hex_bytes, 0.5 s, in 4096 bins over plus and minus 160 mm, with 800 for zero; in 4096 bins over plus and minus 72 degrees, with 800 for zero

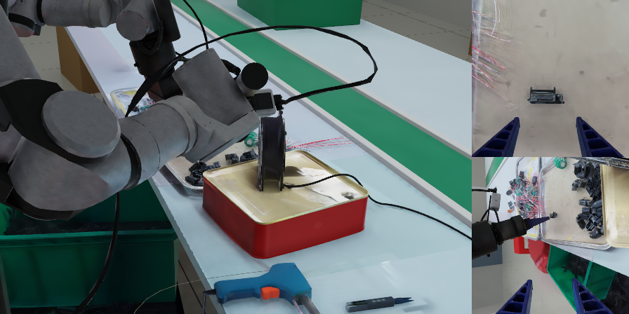R -55 411 1074, -5 42 90, 18 89 -41, 37. L -133 555 1412, 26 95 16, 54 -1 -84, 50. Camera 603, 0 41 91, 100 0 0

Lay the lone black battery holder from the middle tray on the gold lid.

800800800800800800A7A7FB7E79187FD7FB82780D
